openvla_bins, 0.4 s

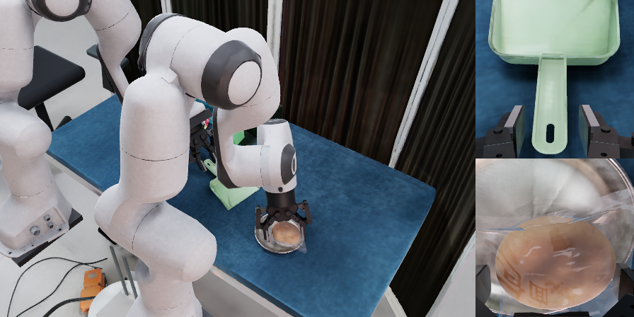R 127 209 1215, 13 91 40, 99 -12 -5, 85. L -92 12 1408, 43 87 25, -72 49 -48, 38. Camera 1016, 0 -72 -69

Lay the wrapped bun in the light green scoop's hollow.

129 127 128 128 128 128 237 128 128 128 127 127 129 1
